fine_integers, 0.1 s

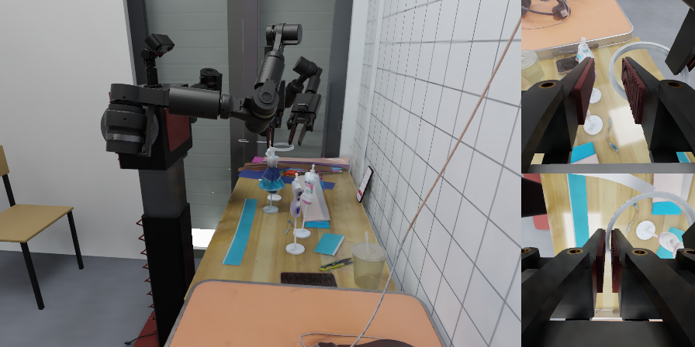R 365 -63 330, 0 0 -100, 100 -1 0, 5. L 453 -55 343, -22 -79 -58, -96 27 -1, 27. Camera 448 -1217 640, -9 93 -34, 99 10 0
36514,-6259,33025,-22247,-22116,-23,508,45290,-5546,34330,13723,-18223,7195,2651

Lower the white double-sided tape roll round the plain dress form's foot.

36528,-6243,33024,-22244,-22113,-3,0,45181,-5841,34136,13721,-18192,7165,2782
